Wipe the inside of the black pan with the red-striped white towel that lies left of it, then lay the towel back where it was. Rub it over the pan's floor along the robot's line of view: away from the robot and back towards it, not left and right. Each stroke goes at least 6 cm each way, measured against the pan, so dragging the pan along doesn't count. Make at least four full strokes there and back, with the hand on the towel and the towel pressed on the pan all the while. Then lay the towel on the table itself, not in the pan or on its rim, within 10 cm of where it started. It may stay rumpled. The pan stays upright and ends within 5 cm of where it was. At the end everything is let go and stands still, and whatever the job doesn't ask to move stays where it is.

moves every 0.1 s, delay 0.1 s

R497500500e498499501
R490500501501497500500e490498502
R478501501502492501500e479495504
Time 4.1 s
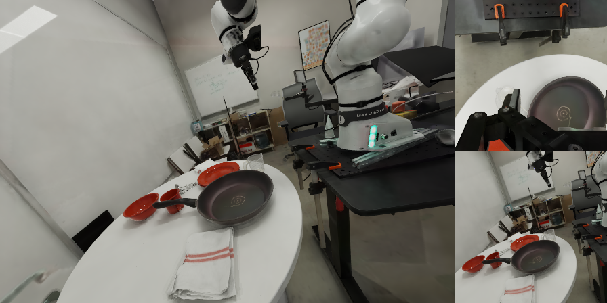C518 R530498409520595476481479404088e626411384

R462502501503487501500e464493506
R446504500503482502500e447491508
R431508498504477501500e431492509
R418514494504472501500e417495508
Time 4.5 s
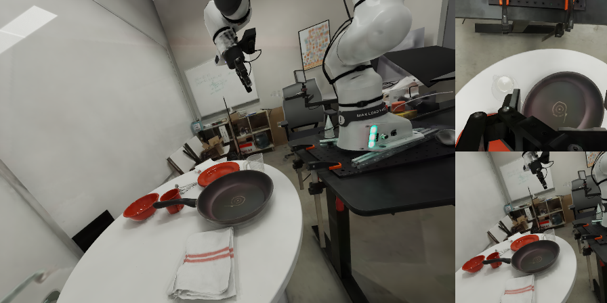C518 R519499407520596481495482402088e617410385

R407522486503468501500e405500505
R398531477503465501500e396508501
R393541467502462500500e390517497
R391551455501459500500e388528493
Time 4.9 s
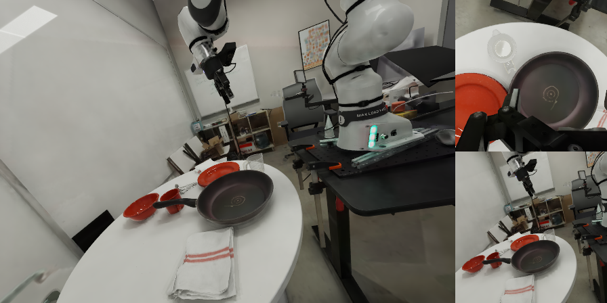C518 R497505400522597490524485404088e597410385

R392562445499457500500e388539488
R397571434498456501500e392550480
R426553454499469500500e422541484
R432558448498469500500e428547480
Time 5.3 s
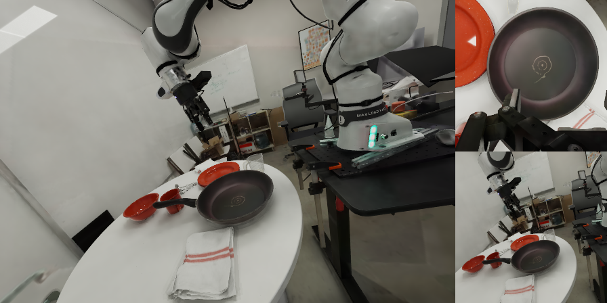C518 R467526378523597499564484425088e567420381

R435564440497467501500e432555477
R436575425495463502500e432565472
R442587413494462502500e434574467
R452593411493463501500e441579465
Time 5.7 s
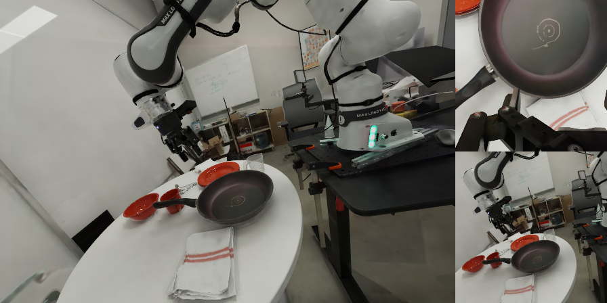C518 R454543360523597501582481447088e550433374

R462591417493466501500e450580466
R471584427493470501500e460577470
R477573437493474502500e470569474
R482559449494478502500e478560479
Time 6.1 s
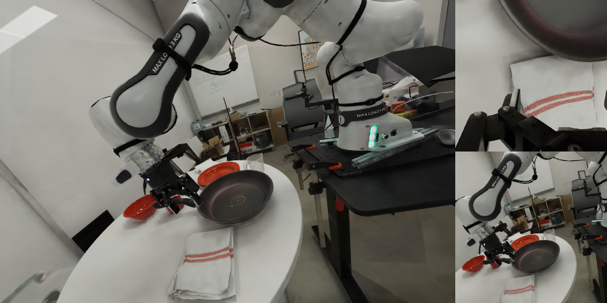C518 R448571333523597501595478478088e537452364

R485544462495483502500e485548485
R486528476497488502500e490535490
R486514488498492502500e494522495
R487505496499495502500
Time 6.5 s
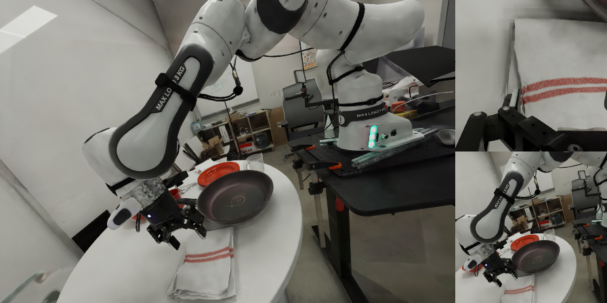C518 R447585321523597500597477494088e532465359

R489500500499497502500
R491499501
R493500501
R494501501
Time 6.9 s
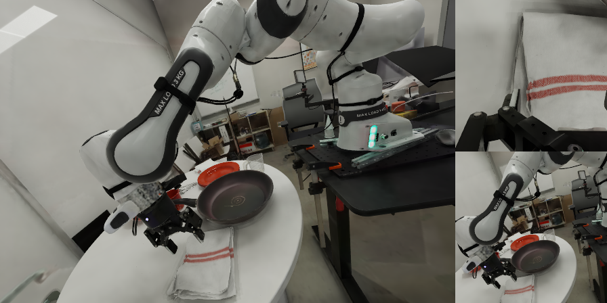C518 R446585320522598499597478496088e532467359

R495501502
R497501502
R498501501
hold
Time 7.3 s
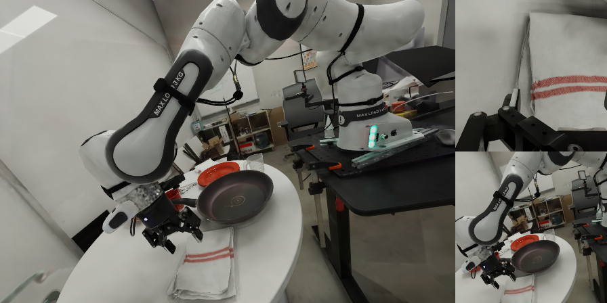C518 R444585320521598499598479497088e532468359

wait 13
R500502500
R499504499
R498505498
R496508497
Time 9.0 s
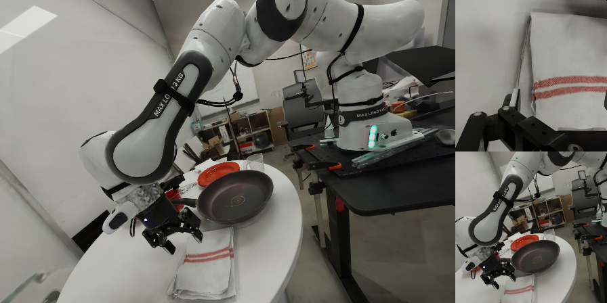C518 R444586320521598499598479498088e531469359

R495509496
R495509496
R495509496
R494510495
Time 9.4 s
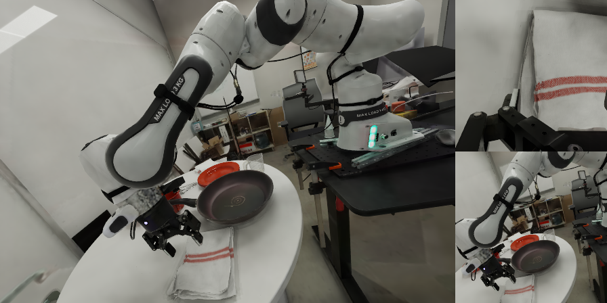C518 R444588319521598499598478498088e531470358

R495508496
R494509495
R494509495501501500500
R494508495
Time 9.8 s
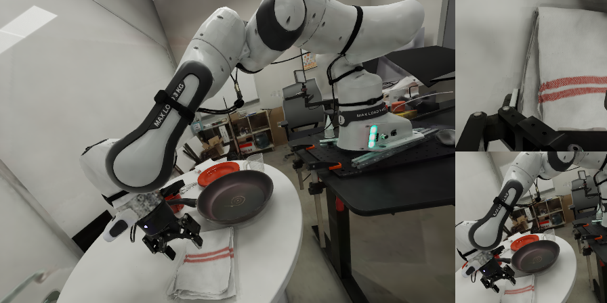C518 R443590319522598499598478498088e530474358

R494509495
R494510494
R495509494
R496510495
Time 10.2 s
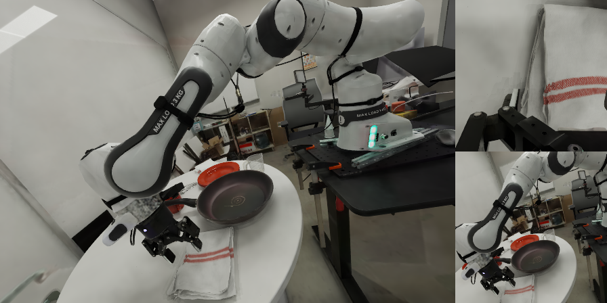C518 R442592318522597499597478498088e530477358

R497511496
R497509496
R497509497
R497509496
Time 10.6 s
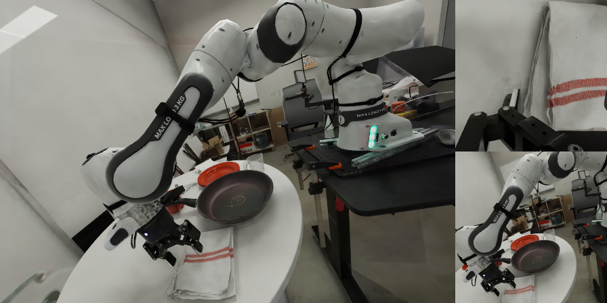C518 R442594318522597499597478498088e529479357

R498507496
R498507496
R498507497
R498508497
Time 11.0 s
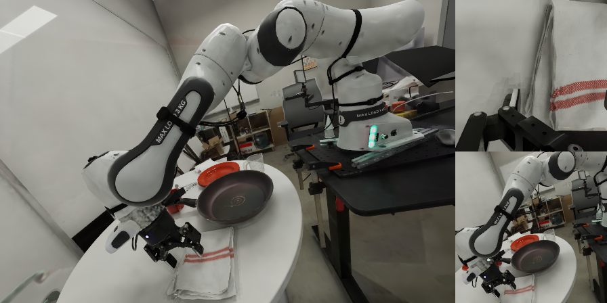C518 R442596318522597499597478498088e529481357

R498509497
R498509497
R497509497
R497509497
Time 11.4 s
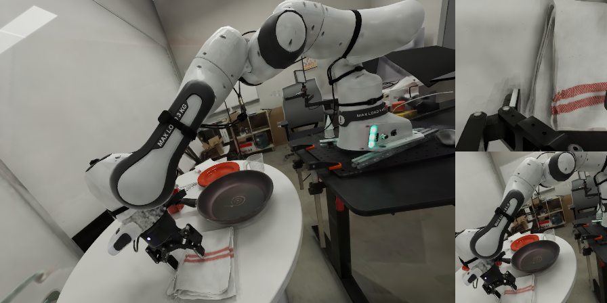C518 R442597318523597499597477498088e529482357

R497509496
R497510497
R498512497
R498514497
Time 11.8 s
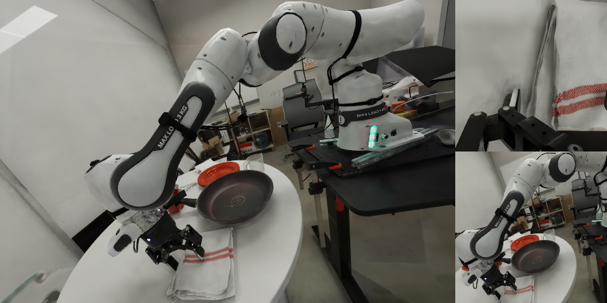C518 R441598318523597499597477498088e529483357

R500500500500500500500
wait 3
R505497500
R510494500
R514495500
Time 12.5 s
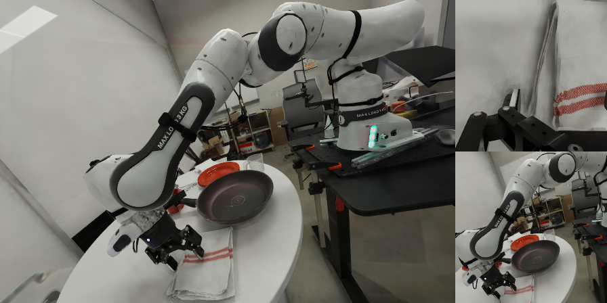C518 R441598318523597499597477498088e529482357

R516495499
R514498499500500503500
R511500499500500506500
R509502500500500509500
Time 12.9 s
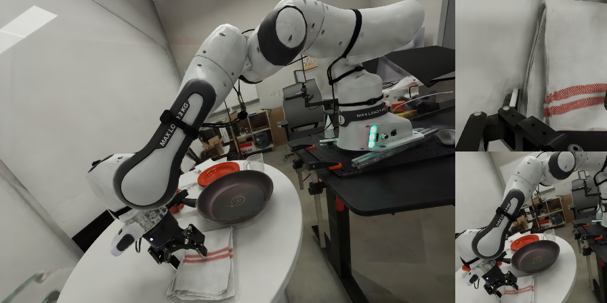C518 R444598318523597499597477498088e529479357

R510504500501500510500
R511506501501501511500
R511506502502501510500
R511505503502501507500
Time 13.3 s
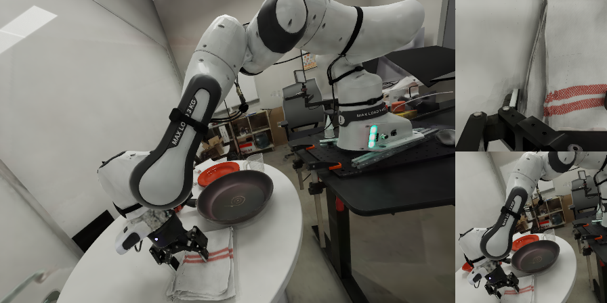C518 R443599317514599497599486499088e530474357

R511504504502502504500
R510504505502502503500
R508504505502502502500
R507504505502502502500
